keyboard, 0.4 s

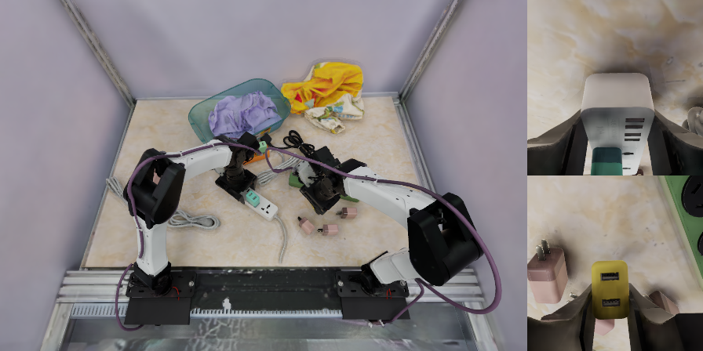R 154 802 334, -19 97 18, 73 2 68, 26. L -88 841 401, -2 100 2, 62 0 79, 49. Camera 857, -3 87 49, 100 3 0

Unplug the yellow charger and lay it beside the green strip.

R> f10 x26 L> x42
